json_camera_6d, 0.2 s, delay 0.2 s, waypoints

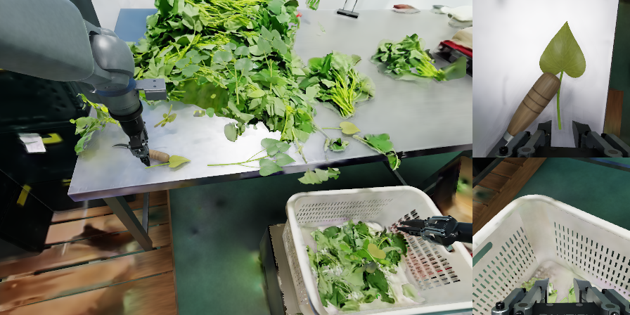R 497 204 681, -54 13 83, 74 -41 54, 28. L -248 8 638, -5 62 78, 27 76 -59, 24. Camera 556, 7 -62 -78
{"right": {"position": [0.497, 0.204, 0.681], "rotation": [-0.409, -0.905, -0.121, 0.738, -0.406, 0.539], "gripper": 0.028}, "left": {"position": [-0.248, 0.008, 0.638], "rotation": [0.961, -0.185, 0.205, 0.272, 0.759, -0.591], "gripper": 0.024}}

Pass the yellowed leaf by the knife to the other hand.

{"right": {"position": [0.497, 0.204, 0.681], "rotation": [-0.395, -0.910, -0.127, 0.739, -0.397, 0.544], "gripper": 0.035}, "left": {"position": [-0.246, 0.013, 0.647], "rotation": [0.959, -0.195, 0.207, 0.281, 0.763, -0.582], "gripper": 0.025}}
